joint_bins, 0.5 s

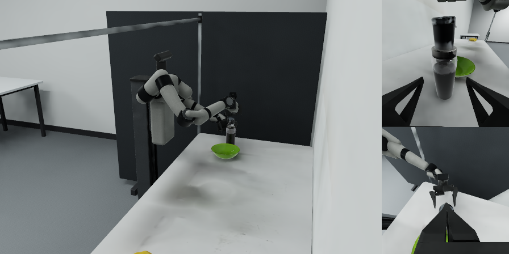R joints -41 14 -52 -103 17 31 -60, 413 212 248, -31 79 -53, 93 37 0, 0. L joints 41 65 23 -111 52 -24 -66, 390 258 107, 44 -89 -10, -90 -44 -1, 89. Torso joints 614. Base. Camera 886 -1791 898, -33 88 -34, 94 35 0

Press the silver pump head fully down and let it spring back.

130 128 127 130 126 125 128 0 137 129 140 131 136 128 120 255 128 128 128 128
